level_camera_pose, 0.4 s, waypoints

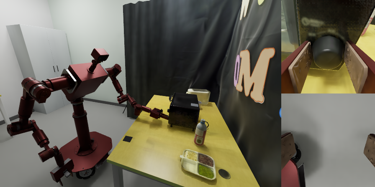R -580 960 663, 10 99 -6, -45 -1 -89, 74. L 234 568 940, 90 20 -38, -35 -18 -92, 34. Base. Camera 641, 0 34 94, 100 0 0
R355740416510599494455499411074 L559642485590520462465482408034 B500500500

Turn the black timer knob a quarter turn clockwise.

L558642484596515476472560425028
